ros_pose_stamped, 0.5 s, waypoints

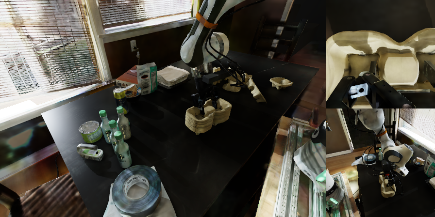R 396 -92 89, -36 13 -92, 39 92 -2, 73. Camera 199 506 540, 50 -64 -58, -80 -59 -4
pose: {position: {x: 0.3961, y: -0.0918, z: 0.0894}, orientation: {x: -0.195, y: -0.961, z: -0.029, w: 0.193}}
gripper: {position: 0.0726}

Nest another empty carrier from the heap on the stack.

pose: {position: {x: 0.3989, y: -0.0894, z: 0.0861}, orientation: {x: -0.193, y: -0.963, z: -0.039, w: 0.183}}
gripper: {position: 0.0739}
